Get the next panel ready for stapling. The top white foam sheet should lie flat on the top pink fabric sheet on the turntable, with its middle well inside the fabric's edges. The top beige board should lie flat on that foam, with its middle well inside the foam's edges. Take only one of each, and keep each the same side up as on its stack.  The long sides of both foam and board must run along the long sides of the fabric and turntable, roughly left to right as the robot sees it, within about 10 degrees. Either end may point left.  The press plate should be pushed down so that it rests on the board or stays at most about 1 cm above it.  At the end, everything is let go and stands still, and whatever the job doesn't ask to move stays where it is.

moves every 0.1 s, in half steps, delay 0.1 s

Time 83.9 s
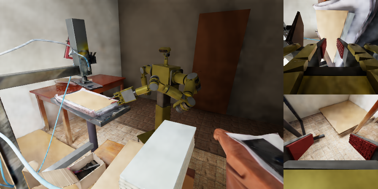C520 R389721657435566463450500586084e508666734 L441601489413540528539591488027e585599477 E500530

L518502497
L516502496
L515502495
L510502494
L507490497500500500472
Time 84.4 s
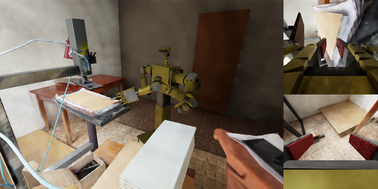C520 R389721657435566463450500586084e508666734 L446601487413540527539591488027e588600476 E500530

L505478499500500500472
L505474499500500500483
L507472497
L505478496e491498504
L501492498e490506506
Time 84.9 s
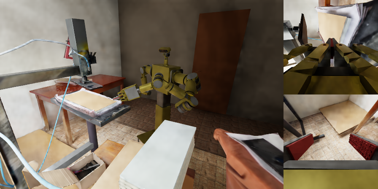C520 R389721657435566462450500586084e508666734 L448595487413541528539591488000e589598476 E500530

hold
hold
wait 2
L498498503498498499500e495500501
L486490515494498499500e479498508
L472478528487498499500e459498518
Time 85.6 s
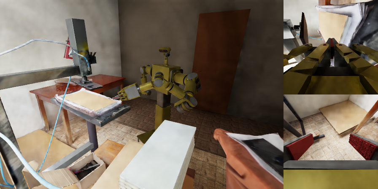C520 R389721656435566462450500586084e508666734 L447594487413541526539591488000e586598477 E500530

L462462536483494501500e444498527
L459444538481490505500e436496534
L459428541481488508500e432492539
L465416539485486510500e436488541
L473418533488486512500e445486537
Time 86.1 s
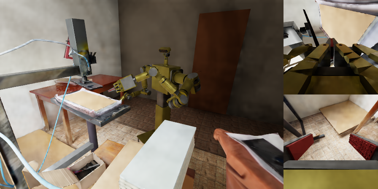C520 R389721656435566462450500586084e508666734 L438580495410542510539589478000e572597485 E500530

L482428526491490511500e458490531
L490456517496494507500e474492520
L495484509e491498507
L499498502
hold
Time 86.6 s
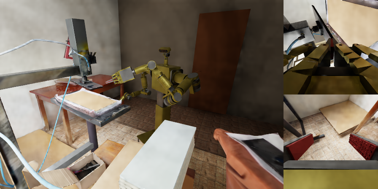C520 R389721656435566462450500586084e508666734 L434568500407536502535591475000e563595491 E500530

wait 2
L494496499501498503500e494502506
L474488494506492506500e478506522
L451480492514486508500e458510543
L439478493519482511500e448514560
L434482500521480512500e443516571
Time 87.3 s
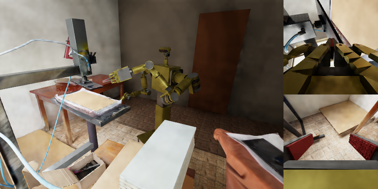C520 R389721656435566462449500586084e508666734 L427564498405531496532594484000e558596497 E500530

L438490507519482511500e446516578
L447498515516484508500e454512573
L457504516513488505500e466506561
L476504513508494502500e480504537
L490504508e492500514
